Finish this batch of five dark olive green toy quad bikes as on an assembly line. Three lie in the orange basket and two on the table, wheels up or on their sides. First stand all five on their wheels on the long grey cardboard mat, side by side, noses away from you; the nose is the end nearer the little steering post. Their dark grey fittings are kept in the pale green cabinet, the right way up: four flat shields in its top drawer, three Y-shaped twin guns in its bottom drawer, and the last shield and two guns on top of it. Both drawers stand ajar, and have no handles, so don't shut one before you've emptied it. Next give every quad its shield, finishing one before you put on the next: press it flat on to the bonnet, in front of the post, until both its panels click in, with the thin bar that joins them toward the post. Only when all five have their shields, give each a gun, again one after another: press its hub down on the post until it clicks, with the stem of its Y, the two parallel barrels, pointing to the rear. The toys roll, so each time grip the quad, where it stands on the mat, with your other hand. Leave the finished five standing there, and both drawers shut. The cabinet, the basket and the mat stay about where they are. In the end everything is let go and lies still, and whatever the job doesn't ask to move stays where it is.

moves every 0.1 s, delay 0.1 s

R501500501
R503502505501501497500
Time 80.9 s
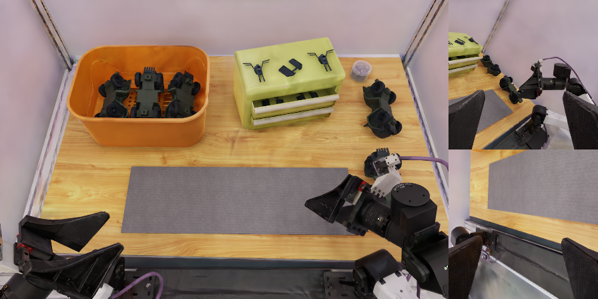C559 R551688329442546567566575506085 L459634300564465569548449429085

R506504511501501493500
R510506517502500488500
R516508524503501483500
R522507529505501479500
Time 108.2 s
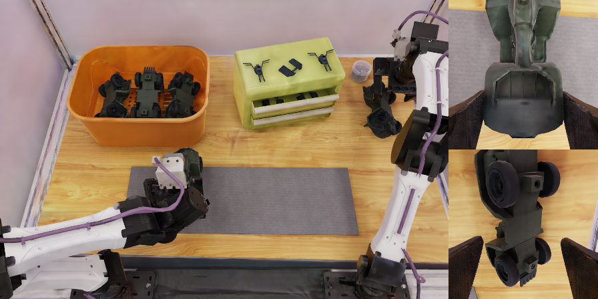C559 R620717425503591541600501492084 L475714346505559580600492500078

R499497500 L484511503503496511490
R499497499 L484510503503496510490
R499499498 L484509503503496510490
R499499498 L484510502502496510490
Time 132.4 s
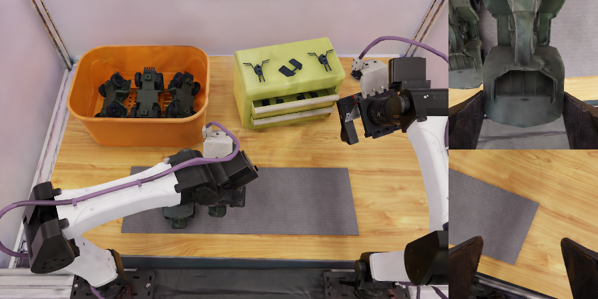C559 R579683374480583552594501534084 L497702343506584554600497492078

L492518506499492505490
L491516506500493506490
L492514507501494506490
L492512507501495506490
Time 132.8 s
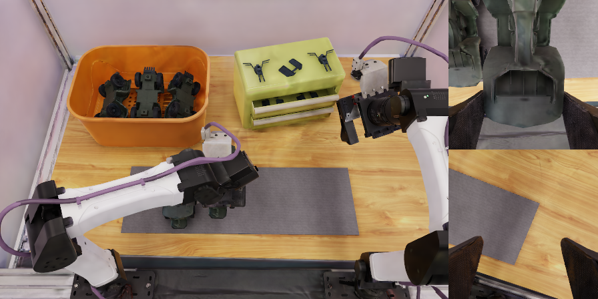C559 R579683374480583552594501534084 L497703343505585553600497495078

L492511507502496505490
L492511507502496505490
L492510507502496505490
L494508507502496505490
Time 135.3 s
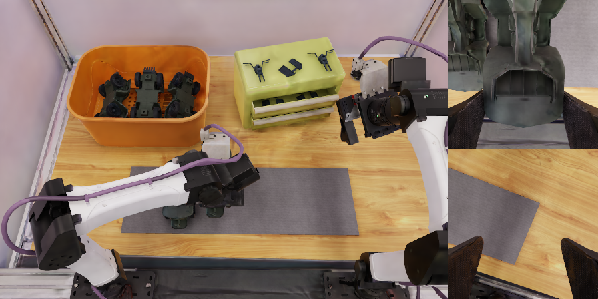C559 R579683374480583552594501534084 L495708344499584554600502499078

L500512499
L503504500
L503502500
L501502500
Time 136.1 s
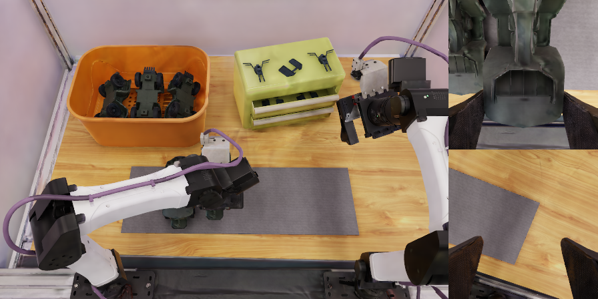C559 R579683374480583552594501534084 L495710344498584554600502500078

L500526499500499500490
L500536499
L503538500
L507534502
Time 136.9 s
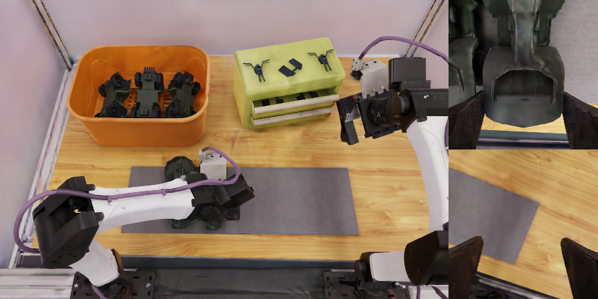C559 R579683374480583552594501534084 L493726343498584554600502501078

L505504502
L502505500
L501505500
L501504500
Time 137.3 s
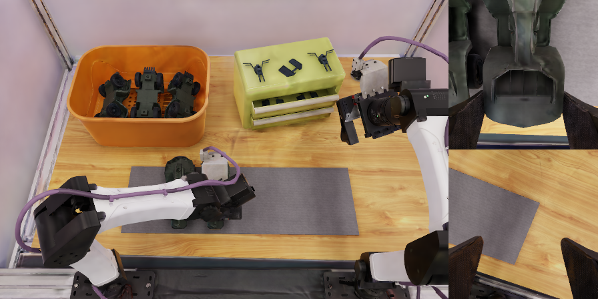C559 R579683374480583552594501534084 L494727344499584555600501501078

L500503500
L500502499499500501514
L500502498498500501507
L499501498498501501506
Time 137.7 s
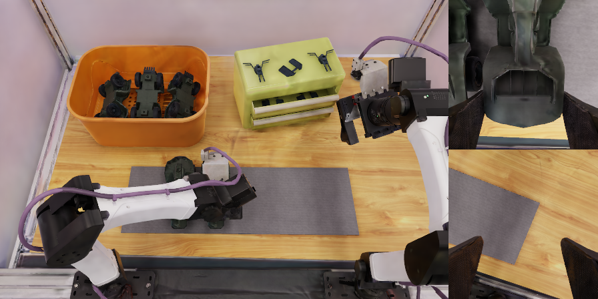C559 R579683374480583552594501534084 L495728344498583555600502501083

L500499498
L500498498
L500498498
L500497498
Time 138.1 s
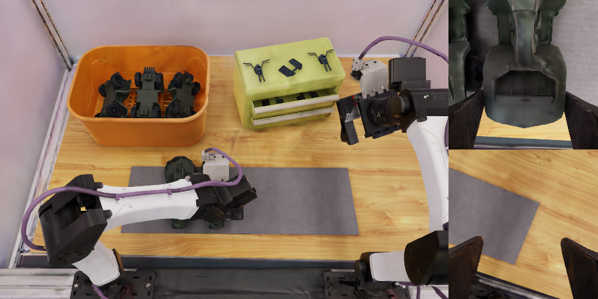C559 R579683374480583552594501534084 L494728344498584554600502501083

L501497499
L501486500
L501475501
L500465503
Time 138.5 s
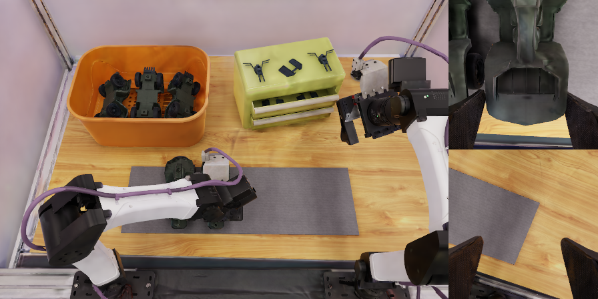C559 R579683374480583552594501534084 L494727344497585553600503501083

L496459505
L485455513
L476453522501501500500
L468452533
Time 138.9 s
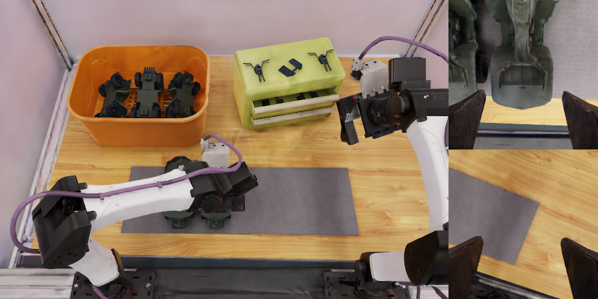C559 R579683374480583552594501534084 L494714348499584554600500502083

L464451538500504501500
L464453543500506501500
L465456545500507501500
L470465540499508502500
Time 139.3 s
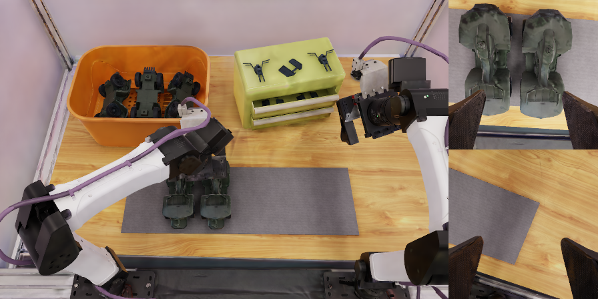C559 R579683374480583552594501534084 L482700363498584555600498506083

L476472536499508502500
L480480533498508503500
L488493523497508503500
L488496525498507503500
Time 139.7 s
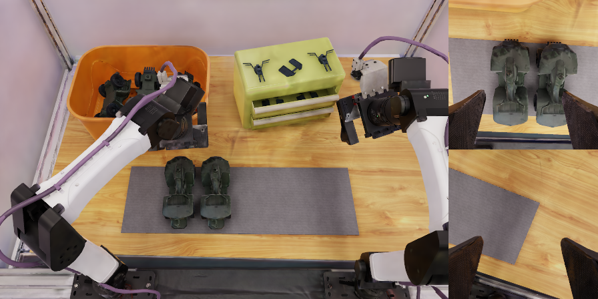C559 R579683374480583552594501534084 L474690374499584555600498504083

L487495528498506502500
L484490537500505502500
L487492532500503501500
L487496531500504501500
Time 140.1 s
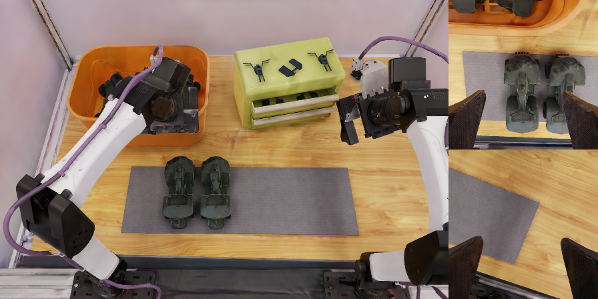C559 R579683374480583552594501534084 L468688383499584554600500502083

L487499532499505501500
L483499540500504501500
L487500533501503501500
L488504532501504501500
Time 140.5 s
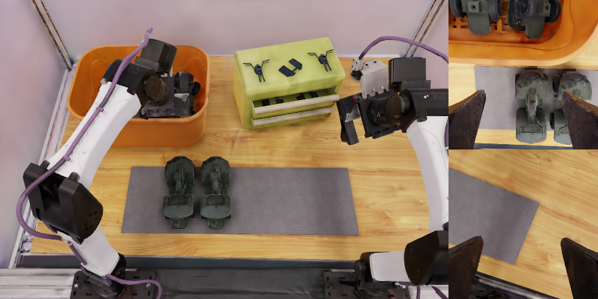C559 R579683374480583552594501534084 L462687393498585553600501502083

L488505533501505500500
L483505543502504500500
L486506536502503500500
L487510536502503500500
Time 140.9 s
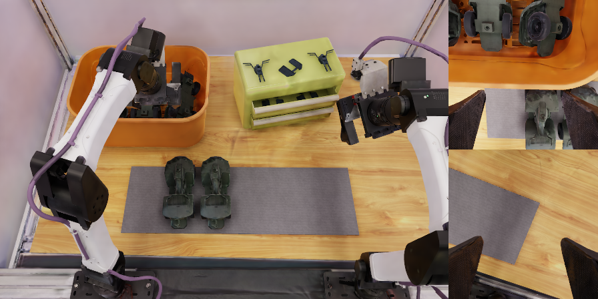C559 R579683374480583552594501534084 L456689401497586552600502502083

L489512537503504500500
L485512545504504499500
L488511538504503499500
L487515537505503499500
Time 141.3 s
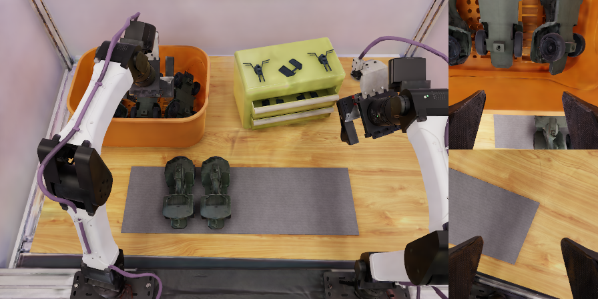C559 R579683374480583552594501534084 L451694410497586550600502501083

L488518536505504499500
L487519540506504498500
L488518536505503499500
L491518532505503499500
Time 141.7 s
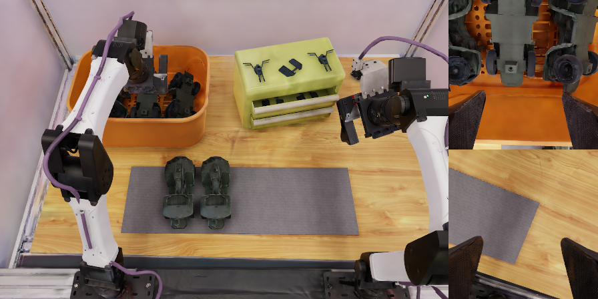C559 R579683374480583552594501534084 L446700416498587550600502501083

L496514527506503499500
L499511526507503498500
L497512524506503499500
L496515521504502499500
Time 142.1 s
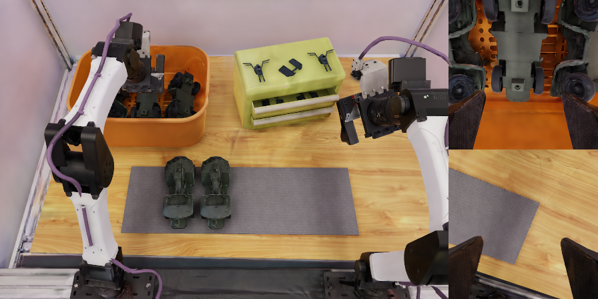C559 R579683374480583552594501534084 L445703421499585552600502500083

L497516518503502499500
L498516516503502499500
L498514515503502499500
L498514514503502499500
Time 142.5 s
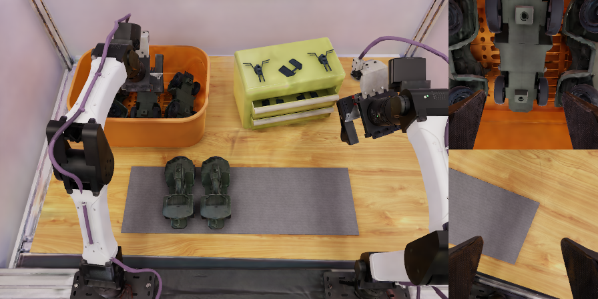C559 R579683374480583552594501534084 L444705424499585553600501499083

L498517513
L499516511
L499515509
L500513507
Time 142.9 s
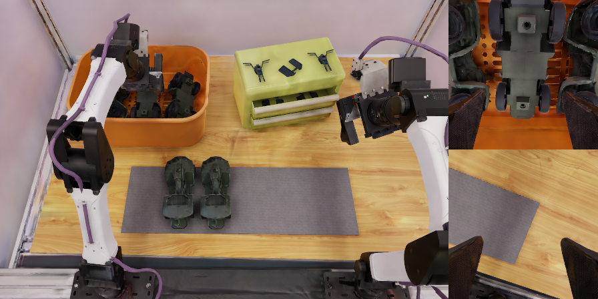C559 R579683374480583552594501534084 L443707425499584554600501499083

L500511506
L500511506
L500511506
L500510505
